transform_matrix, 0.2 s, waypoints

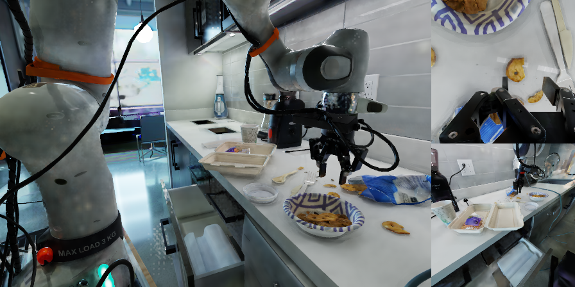R 548 -170 54, 1 3 -100, 7 100 3, 48. Camera -13 -449 290, 55 80 -24, 82 -58 -4
matrix: -0.998 0.069 0.011 0.548 0.069 0.997 0.028 -0.170 -0.009 0.028 -1.000 0.054; gripper: 0.048

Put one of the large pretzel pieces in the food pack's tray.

matrix: -0.998 0.055 0.002 0.553 0.055 0.998 0.000 -0.178 -0.002 0.000 -1.000 0.038
